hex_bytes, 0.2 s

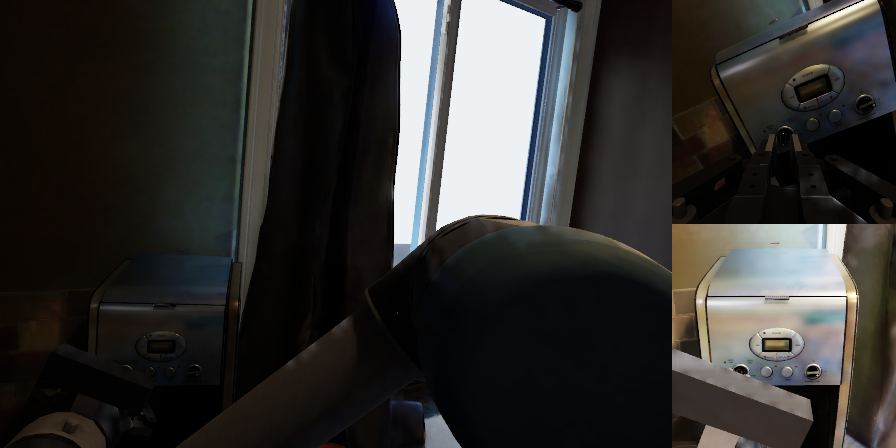R -249 267 504, -20 9 98, 91 38 15, 13. Camera 510, 1 9 100, 100 -9 0

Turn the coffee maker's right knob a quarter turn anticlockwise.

7FE7FF7FC800800800D81
